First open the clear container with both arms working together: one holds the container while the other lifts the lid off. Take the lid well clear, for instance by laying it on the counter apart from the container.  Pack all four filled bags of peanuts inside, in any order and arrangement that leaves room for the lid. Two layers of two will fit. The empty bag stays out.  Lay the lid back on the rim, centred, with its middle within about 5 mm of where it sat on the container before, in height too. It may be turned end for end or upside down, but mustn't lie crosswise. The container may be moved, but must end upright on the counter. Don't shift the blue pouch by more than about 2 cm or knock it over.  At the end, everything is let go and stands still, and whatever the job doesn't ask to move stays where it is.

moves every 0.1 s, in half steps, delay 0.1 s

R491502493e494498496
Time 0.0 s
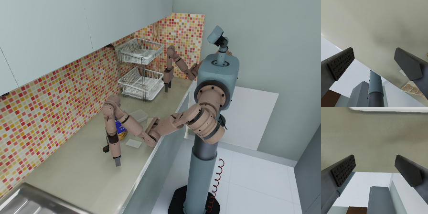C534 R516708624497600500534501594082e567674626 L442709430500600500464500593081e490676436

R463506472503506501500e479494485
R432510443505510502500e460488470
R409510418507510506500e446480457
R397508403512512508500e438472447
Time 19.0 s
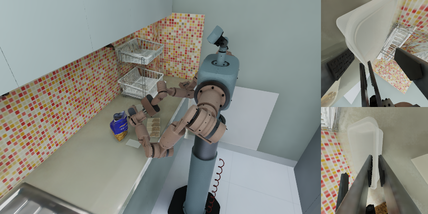C534 R463726564451575544555566449011e558684567 L455724561497542591458417537081e490685424

R499494498 Le485490495
R501494497497500497490 L496500500
R501494497496500495490
R499492498
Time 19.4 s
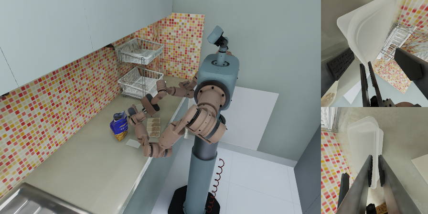C534 R464726564453577543556564447011e557683568 L455724562497542591458417537081e488684424

R499492498497500497490 L498500501
R501492497
R499490498497500497490 L500500500
R500490500497500497490
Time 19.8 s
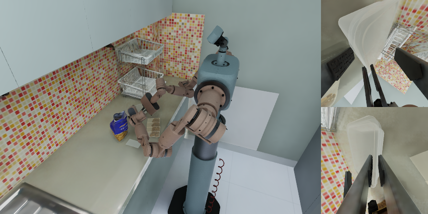C534 R464724564454579541558562446010e556682567 L454724562497542591458417537081e488684424

R500490500496500495490
R498490501496500495490 L500502500
R497490499496500495490
R498488501496500495491e481484516
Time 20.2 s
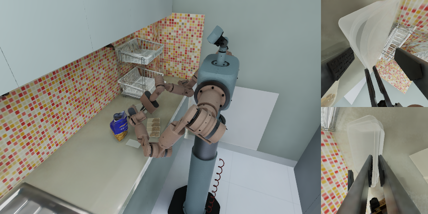C534 R464722564457581539560558445010e554680568 L454724562497542591459417537081e488684424

R498488501496500495491e480482521
R497488503495500493491
R497486503493500494491 L502502499
R497488503493500494491 L502500488
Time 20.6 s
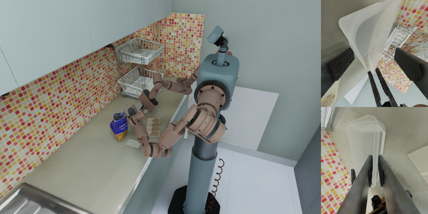C534 R463720564461585536562553443010e550677570 L454724562497542591459417537081e488684424

R499490503496500495491 L503498481
R499492503 L500498485
R498494501497500497491e484484519 L503500486
R498494501494500496491e483480522 L502498484
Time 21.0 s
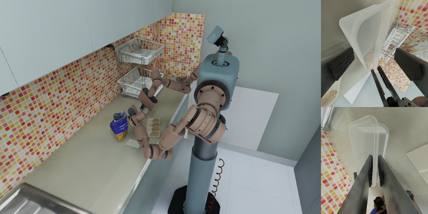C534 R463719564463587534564550442010e548675570 L454723560496541591459416536081e489685422

R496490506 L502500482
R497494503499500498491 L503500486
R499496503499500496491 L504500488
R498496501 L502498488
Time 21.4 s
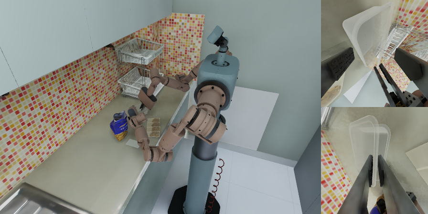C534 R463718564465589531566546441009e546672573 L455722557496541591459416536081e489686418

R496494501497502499491 L502498488
R498496501e489486515 L502498488
R498496501497500499492e490486517 L503500490
R498496505 L501500491
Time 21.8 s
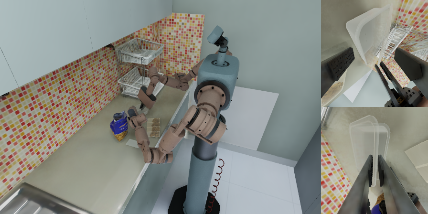C534 R463717563467590529566544440009e544670574 L455721555496541591459416536081e489687416

R499496503 L501500491
R499498503499502498492 L502500493
L502500495
R499498503 L502500493
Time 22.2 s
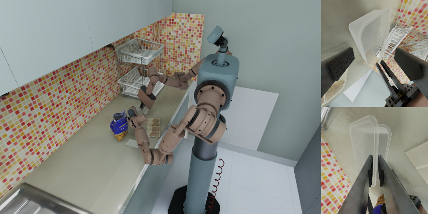C534 R463717564468590529567543439009e544669575 L455721554496541591459416536081e489687415

R500498500 L502500493
R500498500497500499492e494490511 L502500495
Re492488512 L502500495
R499496503 L502500495
